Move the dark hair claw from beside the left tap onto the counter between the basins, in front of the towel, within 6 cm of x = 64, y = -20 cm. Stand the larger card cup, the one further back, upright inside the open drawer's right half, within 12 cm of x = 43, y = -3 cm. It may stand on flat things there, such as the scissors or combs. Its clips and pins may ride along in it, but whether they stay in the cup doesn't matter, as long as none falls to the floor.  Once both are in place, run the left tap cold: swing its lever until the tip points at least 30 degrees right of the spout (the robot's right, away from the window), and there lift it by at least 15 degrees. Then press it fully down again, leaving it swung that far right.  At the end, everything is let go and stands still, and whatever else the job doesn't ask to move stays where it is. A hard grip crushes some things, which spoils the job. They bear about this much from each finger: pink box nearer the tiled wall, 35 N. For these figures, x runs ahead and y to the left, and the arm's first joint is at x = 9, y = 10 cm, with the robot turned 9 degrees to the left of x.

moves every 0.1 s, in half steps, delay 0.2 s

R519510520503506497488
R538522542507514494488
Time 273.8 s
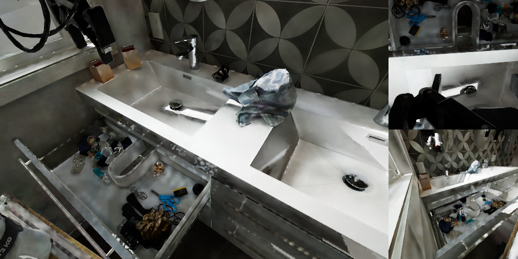C544 R445540349494599515421486560084e364478257

R570542577516526490490
R594558603519536487500
R608570620524542487500
R615574628524544487500
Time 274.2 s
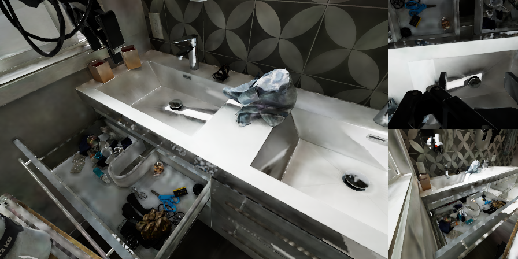C544 R451542356499598520425486565072e366477260

R618574631524544487500
R620572632525546485500
R621570633526546486500
R625566635526546486500
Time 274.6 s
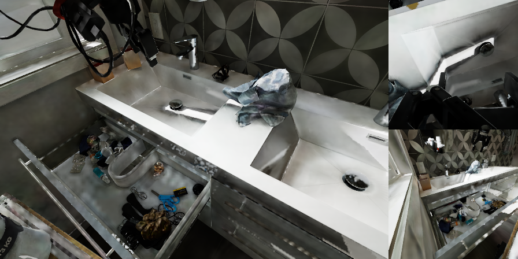C544 R467553374513594531438483577072e374474273

R629564636526546486500
R632564638525546485500
R634566639524540487500
R636568640519536487500
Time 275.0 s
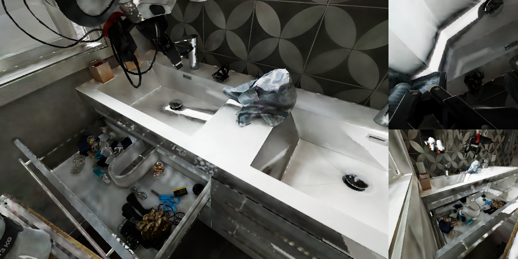C544 R484564392529588538455477586072e386475290

R635572642513526491500
R633574645510518492500
R619564634507510494500
R607556622504506495500
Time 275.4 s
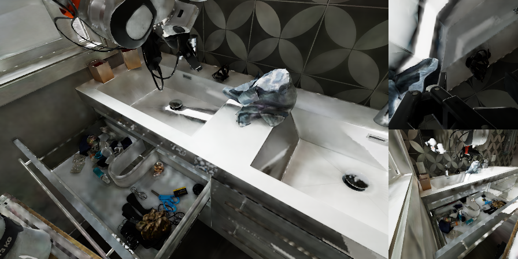C544 R503576412540582540470470591072e400484311

R574534587
R549514556
R529500529
R516490514
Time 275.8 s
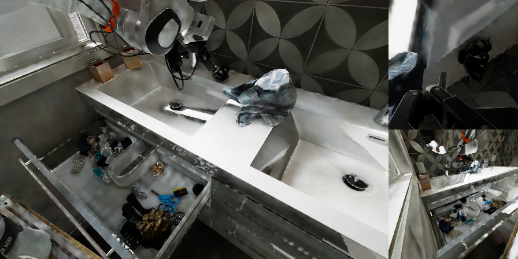C544 R514584426543581540470471591072e409494323

R511488505
R505492503
R504496502
hold
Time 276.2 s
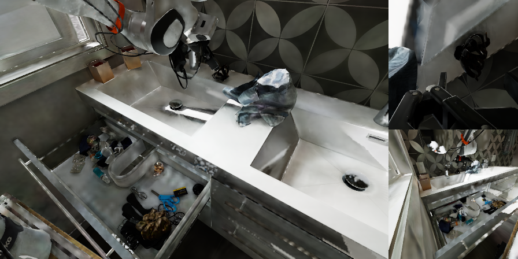C544 R516583427544580541471470591072e411497325

hold
hold
hold
hold
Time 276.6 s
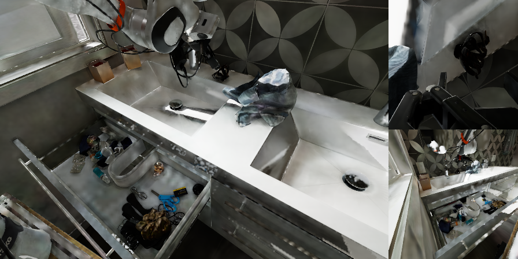C544 R516583428543581541472469591072e411497325

hold
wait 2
R510512507500490500500
R522524515500480500500
R539548525500470500500
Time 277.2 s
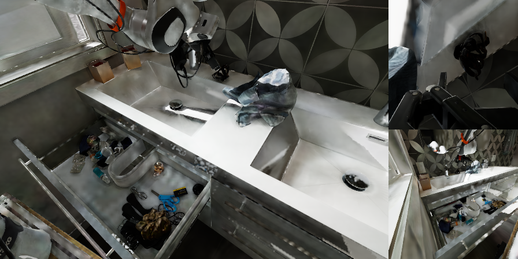C544 R516583428543581541472469591072e412497325

R555566534499466497500
R557578544499474497500
R555586554499482497500
R541574554499490497500
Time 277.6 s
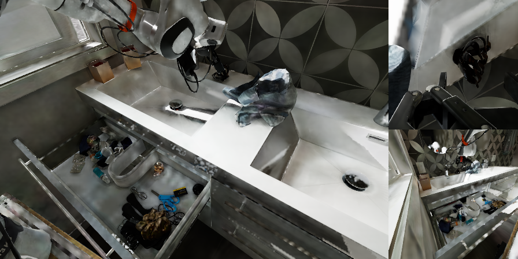C544 R520589430536581546461469587072e419502325

R529558551502492496500
R518532537502494496500
R512512526500494496500
R507500514500496496500
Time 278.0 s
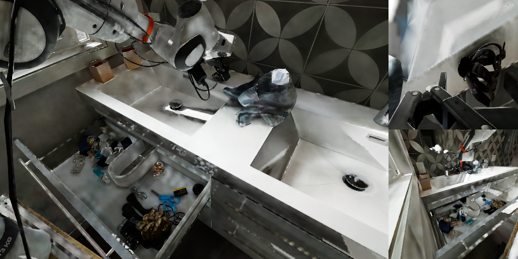C544 R526601436534581547458468585072e426513329

R503496508
R499498506497496497460
R497500505497496497460
R497502503496496498460
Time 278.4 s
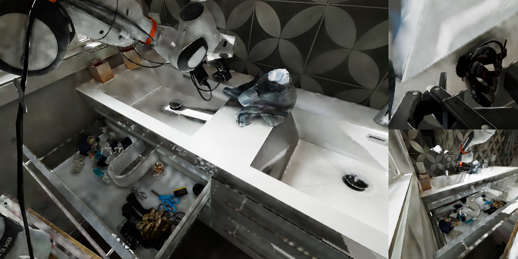C544 R527601438535581548457468585070e427516330

R497504503498498499460
R499504502498498499460
R501504498498500499460
R502504496498500499460
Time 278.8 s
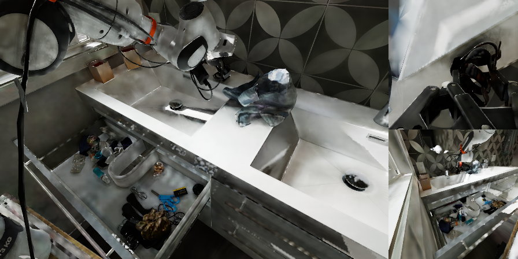C544 R526601438534581548456469584041e427516330

R502504496500500500460
R502504496
R502504496
R502504496
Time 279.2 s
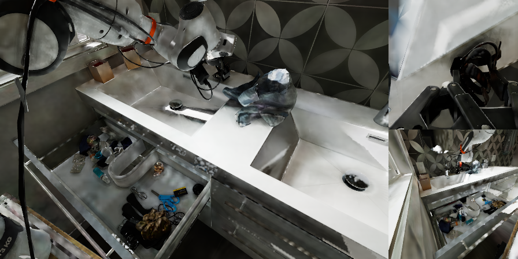C544 R526601438534581548455469584041e427516331

R502504496
R494484489
R490462480
R480440471
R471416462
R470424464
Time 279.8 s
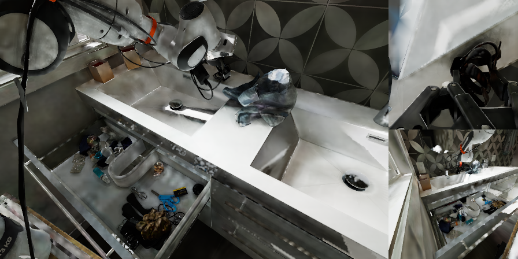C544 R527600438535580548455469584041e426515330

R469444468
R473466472
R477482478
R480488482
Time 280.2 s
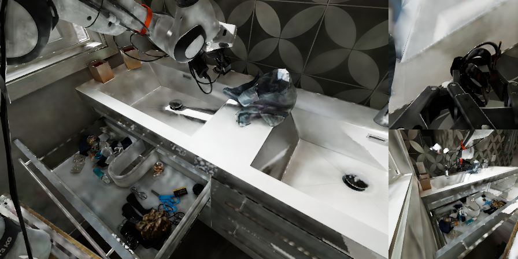C544 R526592436535580549455469584041e424510328

R483486484
R484484486
R487486490
R490492493
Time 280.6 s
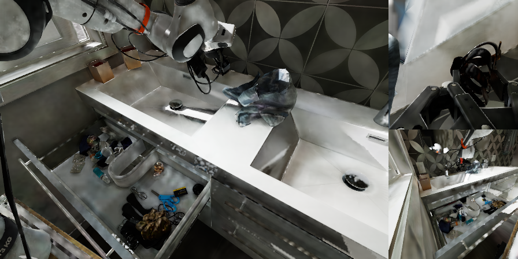C544 R525592435535581548455469584041e424508327

R494500499
R497504503
R500504504
R504502506
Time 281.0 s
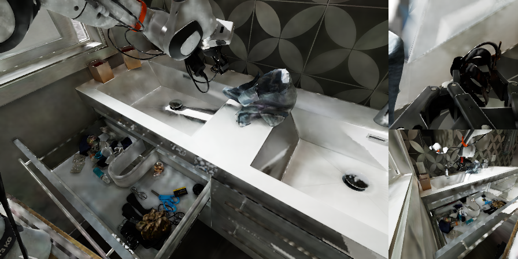C544 R523590433534581548455469584041e422506326

R506500505
R506500505
R506500505
R506500507
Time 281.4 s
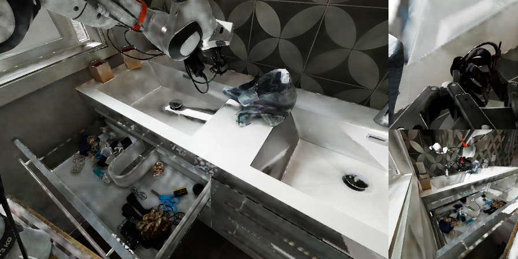C544 R523590433534581548455469584041e422506325

R506500507
R506500507
R506500505
R506502505
R505502504
R505504504
R503502503
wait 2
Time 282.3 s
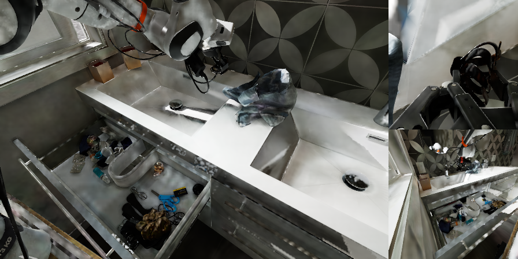C544 R523590433534581548455469584041e423506326

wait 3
R486496474
R471494449
R446490402
R421484360
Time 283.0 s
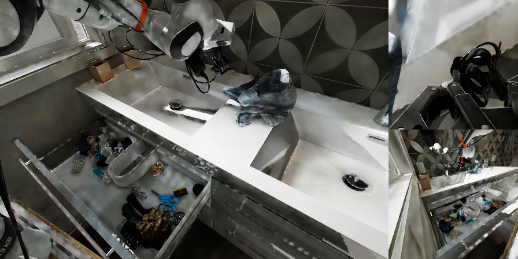C544 R524590433535580549455469584041e422505324

R402476325
R387472305
R391474291493506501490
R399480284493512501490
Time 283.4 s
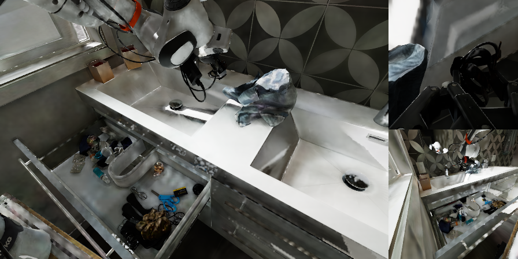C544 R518589417535579550455467583041e418495315

R428490279493520501490
R452498280494528499490
R485504284494536499490
R506508291494540499490
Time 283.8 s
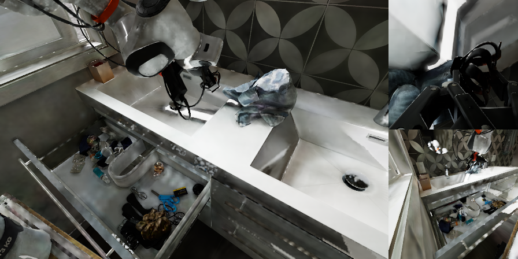C544 R511587389538580547463467587041e408484302

R521510301496542500490
R531510305497546501490
R526530338499540502490
R520550371499532502490
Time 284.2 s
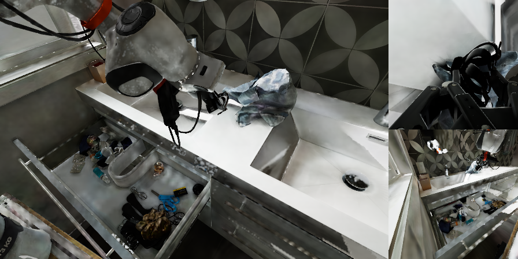C544 R516589360547580536481469593041e403480296

R506558421500520500490
R500560458500510500490
R497552483
R497544492
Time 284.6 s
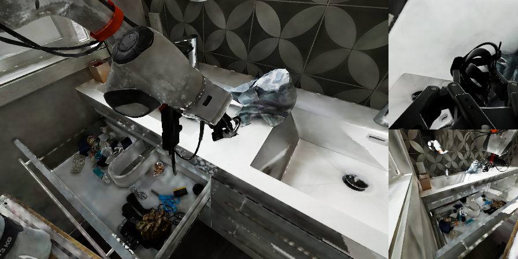C544 R519596345551581530493469595041e406481294

R501526494
R503512495
R504502495
R503502495
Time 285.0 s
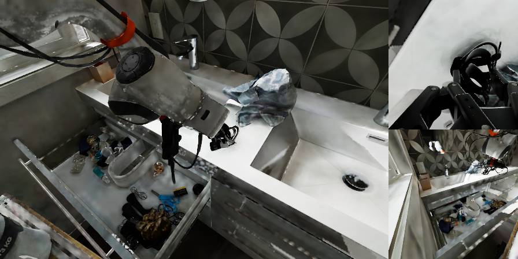C544 R519601345551581530494469595041e410482293

R501502494
R501502494
R501502494
R500502496
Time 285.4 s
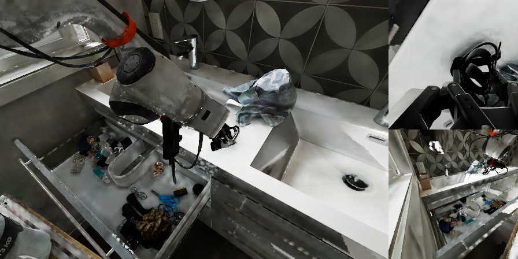C544 R519601345551581530494469595041e411482293

hold
hold
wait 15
R498502499500500500522
R498502499500500500522
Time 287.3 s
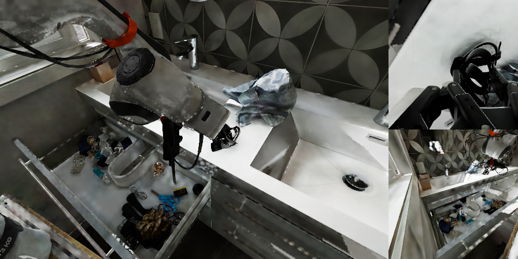C544 R519601344551581530494469595041e411483293

R498502499500500500522
R500498500500500500516
R504492502499502497507
R504488502
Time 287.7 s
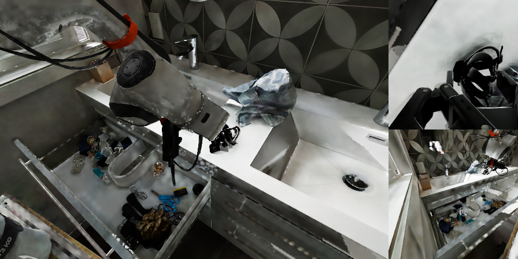C544 R519602344550581530494469595063e411483293

R504490502
R501490503
R502492501
R502492501
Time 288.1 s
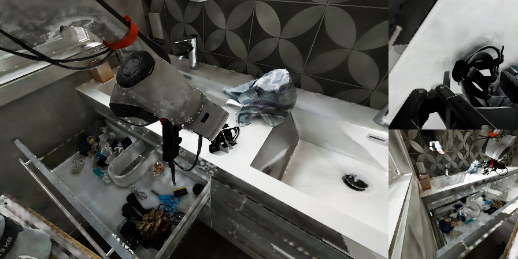C544 R519602344551581529494470595063e411483293

R502492501
R499494502
R486472496
R476450489
